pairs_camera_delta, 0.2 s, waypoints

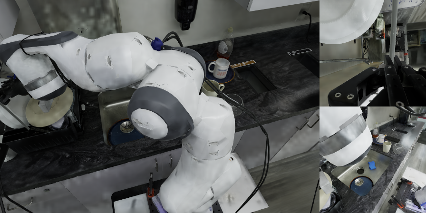R -575 -34 711, -92 32 22, 8 71 -70, 7. Camera 868, 0 -65 -76

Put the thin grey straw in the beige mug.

position x=+19 y=-7 z=-20 rotation rx=+1.3 ry=-2.2 rz=+1.7 grip=-7
